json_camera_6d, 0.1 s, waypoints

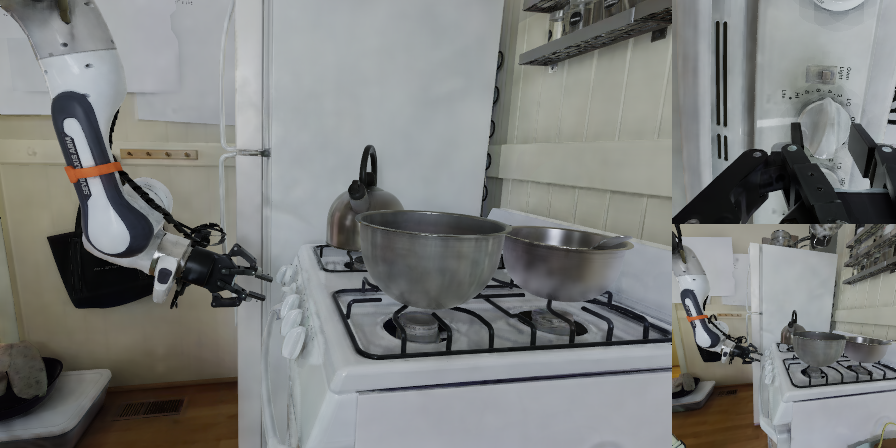R -152 135 788, 91 35 23, 38 -92 -6, 38. Camera 251, 4 -98 -17
{"arm": {"position": [-0.152, 0.135, 0.788], "rotation": [-0.187, -0.143, 0.972, 0.376, -0.924, -0.063], "gripper": 0.038}}

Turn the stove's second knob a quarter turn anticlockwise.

{"arm": {"position": [-0.180, 0.116, 0.768], "rotation": [-0.180, -0.137, 0.974, 0.360, -0.931, -0.064], "gripper": 0.038}}
